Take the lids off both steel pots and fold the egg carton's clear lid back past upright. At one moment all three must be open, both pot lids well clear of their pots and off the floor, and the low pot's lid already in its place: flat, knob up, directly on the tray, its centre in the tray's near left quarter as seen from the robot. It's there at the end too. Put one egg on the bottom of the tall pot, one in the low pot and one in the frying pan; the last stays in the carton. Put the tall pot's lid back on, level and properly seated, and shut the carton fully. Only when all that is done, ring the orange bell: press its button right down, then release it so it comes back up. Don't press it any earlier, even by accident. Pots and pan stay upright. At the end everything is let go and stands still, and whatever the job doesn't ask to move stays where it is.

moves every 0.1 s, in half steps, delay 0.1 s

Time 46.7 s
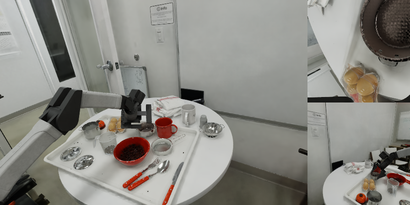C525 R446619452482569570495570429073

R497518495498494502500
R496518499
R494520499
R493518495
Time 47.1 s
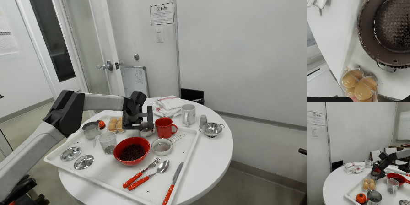C525 R447622452481569570495570429073

R493514495
R493510495
R492508497
R492506497
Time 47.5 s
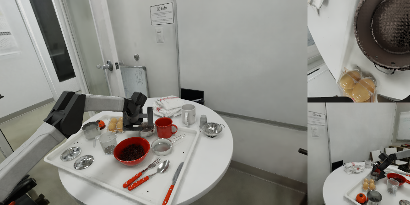C525 R447623452481569569495570429073

R492506497
R494506497
R494506497
R496504497
hold
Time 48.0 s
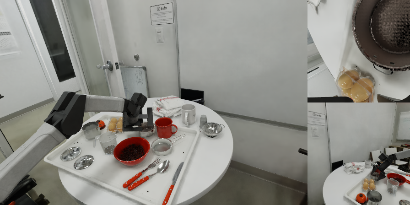C525 R446624452479570569496570428073

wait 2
R502504498496502499500
R507508497494504497500
R496506501494502497500
R487504508
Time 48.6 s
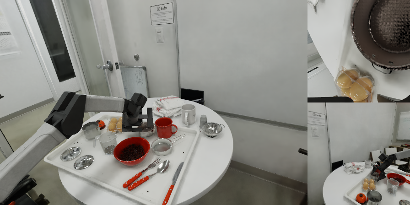C525 R446624451479570568496569428073

R482504512497500495500
R482504512
R478504513497498495500
R476504513
